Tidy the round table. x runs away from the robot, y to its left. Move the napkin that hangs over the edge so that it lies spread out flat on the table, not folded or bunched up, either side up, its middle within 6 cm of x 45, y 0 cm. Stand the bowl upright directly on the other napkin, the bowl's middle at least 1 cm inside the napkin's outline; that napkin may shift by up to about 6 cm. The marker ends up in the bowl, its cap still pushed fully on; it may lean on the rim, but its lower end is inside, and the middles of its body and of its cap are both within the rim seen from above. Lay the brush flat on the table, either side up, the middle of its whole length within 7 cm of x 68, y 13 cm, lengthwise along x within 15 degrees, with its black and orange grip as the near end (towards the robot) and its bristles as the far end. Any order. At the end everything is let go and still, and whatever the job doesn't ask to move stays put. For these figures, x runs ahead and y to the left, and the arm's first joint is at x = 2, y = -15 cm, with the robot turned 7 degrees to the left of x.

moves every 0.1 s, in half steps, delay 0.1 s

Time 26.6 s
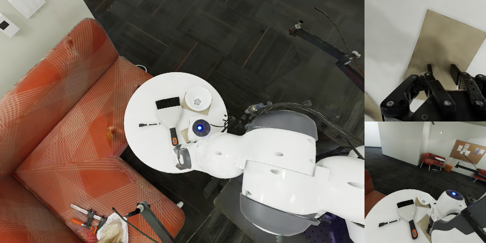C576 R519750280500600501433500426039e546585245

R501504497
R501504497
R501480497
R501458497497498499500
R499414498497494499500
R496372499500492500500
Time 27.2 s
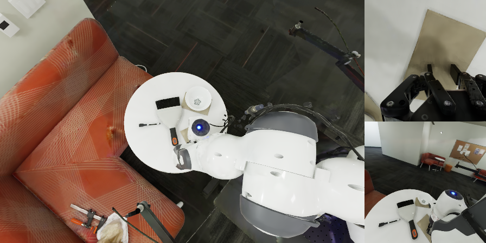C576 R518749281501600500434501425039e546583243

R476366503501484502500
R458374505499476503500
R458402505497476503500
R452434513497476503500
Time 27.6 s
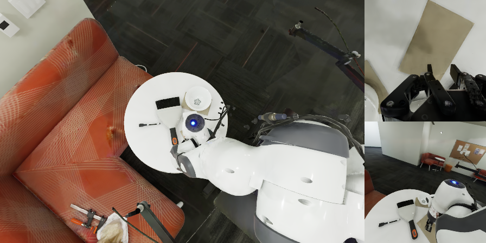C576 R511735283501600501442501418039e549576237

R441458520498474501500
R425472527498470501500
R438480523499478503500
R433488527501478502500
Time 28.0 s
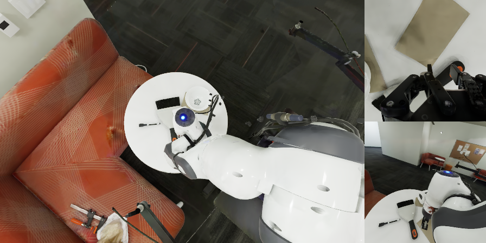C576 R502730286501600500453500412039e549574237

R428494531501474502500
R415496537501468502500
R432494531499474503500
R427494535499472504500
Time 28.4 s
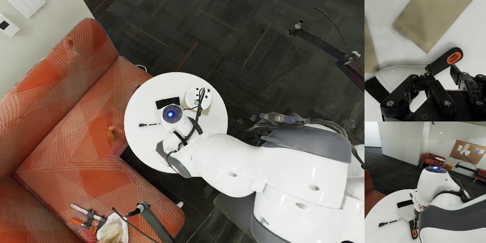C576 R493730288502600500462501407039e548578237

R422494539499470504500
R411492542499466504500
R427492535497472503500
R423494536497472503500
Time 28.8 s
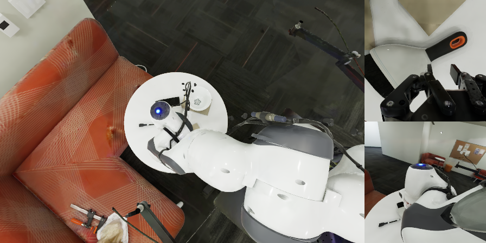C576 R482730293502600501476501403039e545584240

R418494538497468503500
R408492541497466505500
R423492534497472505500
R426494531497474505500
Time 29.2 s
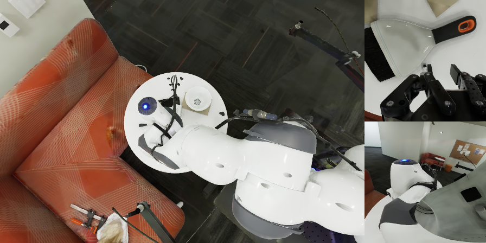C576 R472730297503600501489501401039e543590242

R431494528495476506500
R433492527495476506500
R436490524496478508500
R444488522496480508500
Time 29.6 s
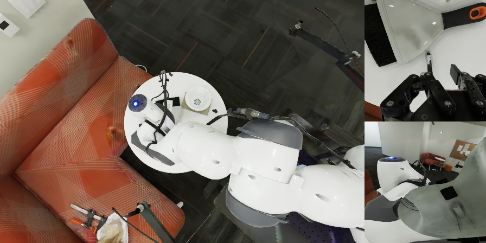C576 R465731300503600502498502400039e542596245

R451488517496484508500
R457486516495486506500
R460486514494486506500
R460484514494486506500
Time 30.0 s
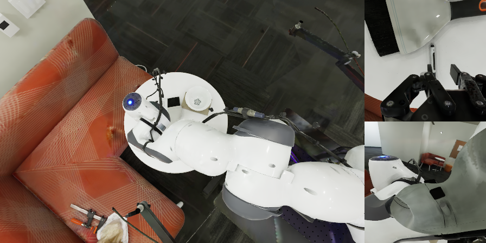C576 R461731301504600502503502400039e541600246

R462484514494488508500
R464484513496488508500
R470484511496490508500
R475484508496492508500
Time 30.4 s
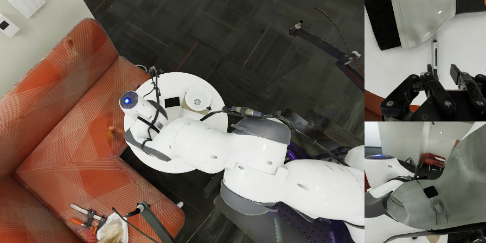C576 R458732302503600502506502400039e541602248

R479482507494492506500
R481482506494494506500
R481480506494494506500
R483480507494494508500
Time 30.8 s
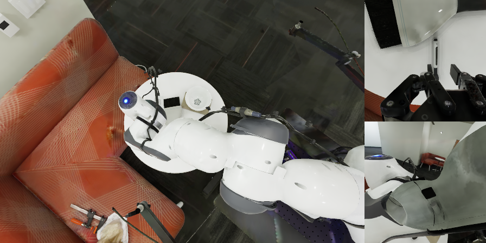C576 R457732303503600502507501400039e541603248

R487482506495496506500
R492486502497498503500
R497490497
R500492492
